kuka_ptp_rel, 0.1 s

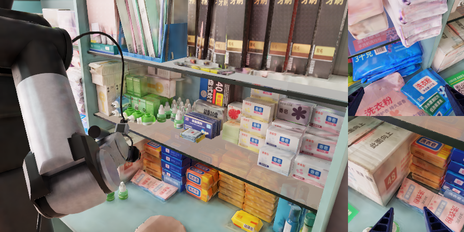R joints 5 -44 40 -120 2 25 -62, 324 -92 218, 70 50 -51, 58 -81 0, 38. L joints 52 43 45 -125 108 49 145, 242 414 381, 75 -31 -59, -38 -92 0, 103. Camera -227 -765 749, 71 59 -39, 64 -77 1

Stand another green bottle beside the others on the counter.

R: PTP_REL {A1 1.52, A2 -0.04, A3 -2.82, A4 -5.46, A5 0.20, A6 5.16, A7 1.36}
R: GRIP(35.0)
